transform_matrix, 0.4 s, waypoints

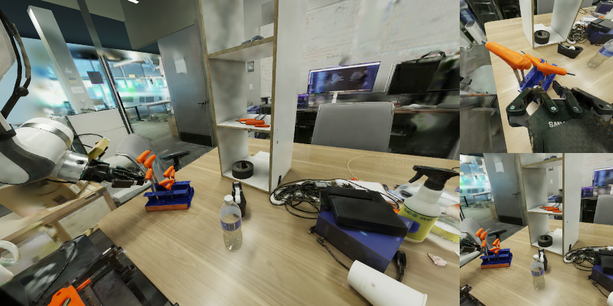R 396 317 170, 72 -31 -62, -40 -92 -1, 30. Camera 204 -281 487, 74 54 -41, 56 -83 -8
matrix: 0.571 -0.396 0.719 0.396 -0.251 -0.918 -0.306 0.317 0.781 -0.006 -0.624 0.170; gripper: 0.030

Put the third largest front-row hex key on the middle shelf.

matrix: 0.576 -0.403 0.711 0.428 -0.254 -0.915 -0.314 0.305 0.777 0.000 -0.630 0.137
